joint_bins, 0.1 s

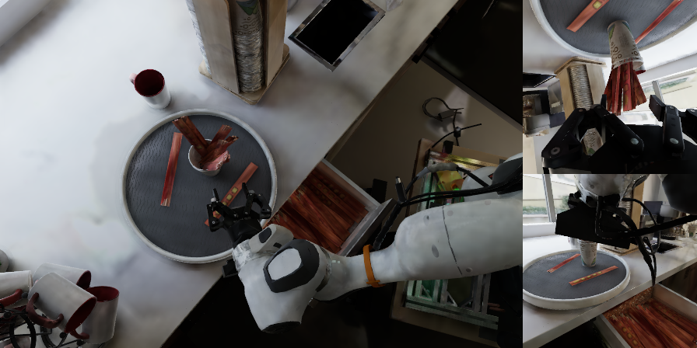R joints 47 11 -20 -113 -69 113 131, 641 103 234, 52 -73 -44, 85 48 22, 63. Camera 524 262 1131, 6 -23 -97, -97 -26 0

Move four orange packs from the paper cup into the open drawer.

125 132 127 130 128 132 128 190
